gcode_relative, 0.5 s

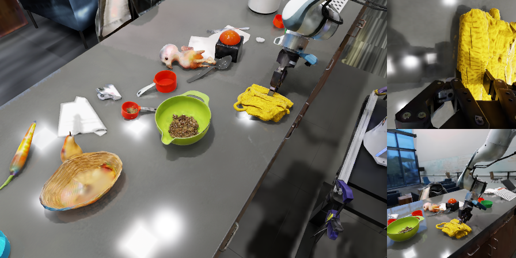R 430 61 27, -2 57 -82, 4 82 57, 37. Camera 292 832 743, 33 -51 -80, -84 -55 0

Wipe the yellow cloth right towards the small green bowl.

G91 G1 X1.7 Y70.2 Z0.1 A-0.1 B-0.1 C-0.2 S0.0
